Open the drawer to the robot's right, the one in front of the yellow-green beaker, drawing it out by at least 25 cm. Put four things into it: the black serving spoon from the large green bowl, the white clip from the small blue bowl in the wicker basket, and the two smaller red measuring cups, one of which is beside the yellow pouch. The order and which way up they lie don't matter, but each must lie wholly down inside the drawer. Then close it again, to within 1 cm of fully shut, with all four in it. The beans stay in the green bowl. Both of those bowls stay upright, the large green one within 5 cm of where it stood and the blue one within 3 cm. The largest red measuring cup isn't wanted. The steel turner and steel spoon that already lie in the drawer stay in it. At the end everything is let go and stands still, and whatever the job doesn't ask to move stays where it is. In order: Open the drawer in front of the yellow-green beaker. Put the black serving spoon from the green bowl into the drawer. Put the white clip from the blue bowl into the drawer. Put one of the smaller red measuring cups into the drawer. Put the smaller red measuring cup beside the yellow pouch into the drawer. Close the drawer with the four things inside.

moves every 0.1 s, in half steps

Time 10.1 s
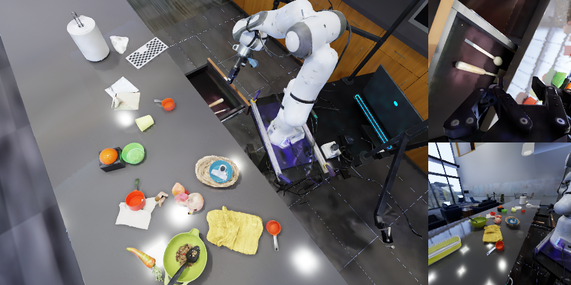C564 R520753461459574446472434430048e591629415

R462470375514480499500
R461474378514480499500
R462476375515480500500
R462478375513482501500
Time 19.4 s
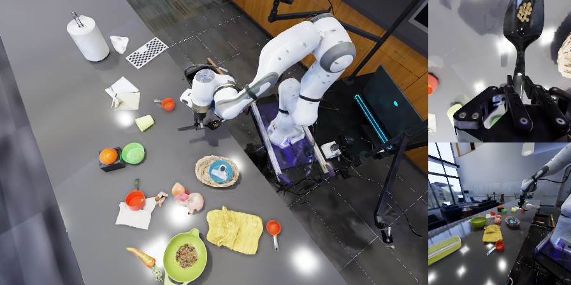C564 R479737385486599496528500404020e596627402

R512510639503514492490
R512512639503516490490
R513514639503516490490
R509516638503514490490
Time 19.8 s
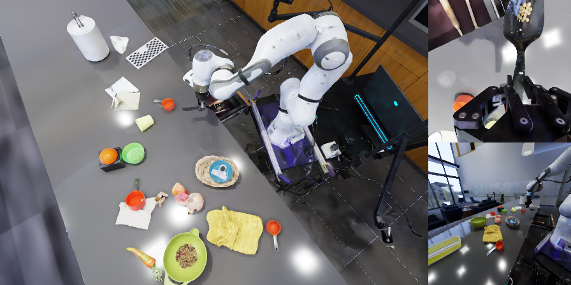C564 R482740415492600499516500401020e595627404

R509518638501514491490
R509518638501516491490
R509520638501516491490
R507522635501516491490
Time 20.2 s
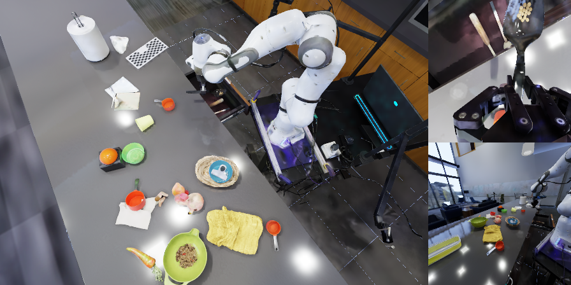C564 R485745445499600500503500400020e586628407

R506524637500516489490
R509528638498514490490
R506528637498514490490
R506542631499516492490
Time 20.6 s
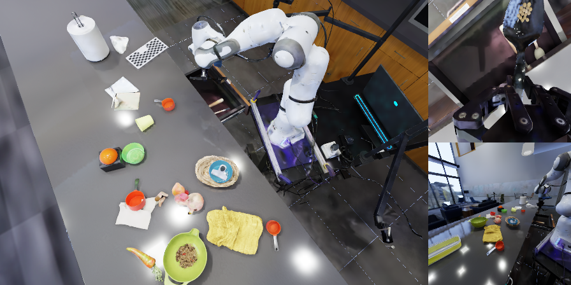C564 R487751475506600499491500400020e570633411

R504554625498518490490
R503586602499512492490
R500606582500506496490
R496628538
